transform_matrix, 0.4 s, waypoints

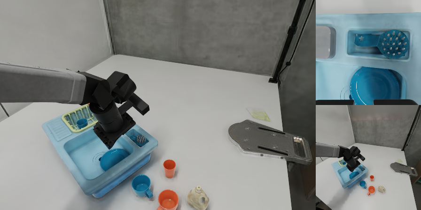R 496 -59 129, 35 12 -93, -34 -91 -25, 0. Camera 192 -371 565, 74 35 -58, 40 -92 -4
matrix: 0.870 -0.342 0.354 0.496 -0.407 -0.905 0.125 -0.059 0.278 -0.252 -0.927 0.129; gripper: 0.000

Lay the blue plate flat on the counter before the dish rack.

matrix: 0.869 -0.374 0.324 0.501 -0.425 -0.900 0.102 -0.041 0.254 -0.226 -0.941 0.080
